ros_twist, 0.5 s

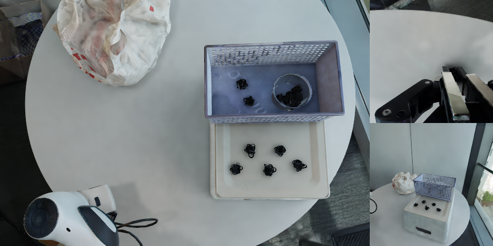R 396 287 16, 0 0 -100, 42 91 -1, 16. Camera 447 -10 933, 19 6 -98, -2 -100 -7

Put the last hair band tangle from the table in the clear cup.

twist: {linear: {x: 0.019, y: -0.034, z: 0.095}, angular: {x: 0.00, y: 0.00, z: 0.00}}
gripper: {position: 0.000}
